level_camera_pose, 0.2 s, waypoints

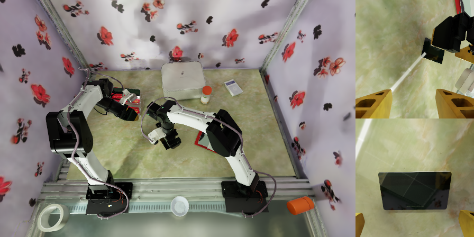R -49 807 358, -4 100 -4, -55 1 84, 92. L -211 720 423, 65 76 -5, 62 -58 -53, 41. Camera 851, 0 86 50, 100 0 0
R488702340496600496445501584092 L447680356565576495562442447041

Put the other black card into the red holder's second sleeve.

R488707341501600499446501584093 L447680355565576495562442447040
